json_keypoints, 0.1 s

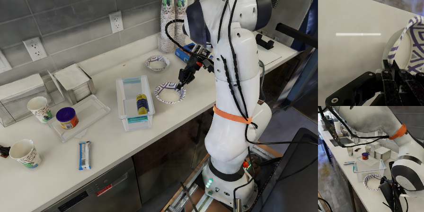R 375 -214 104, 8 70 -71, 10 71 70, 7. Camera -82 464 854, 44 -51 -74, -76 -65 -1
{"arm": {"points": [365.0, -298.1, 189.6, 373.6, -224.0, 94.5, 376.3, -204.9, 113.6]}}

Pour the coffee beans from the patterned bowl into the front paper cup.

{"arm": {"points": [363.3, -305.9, 133.8, 370.5, -234.0, 37.0, 374.0, -214.8, 55.2]}}
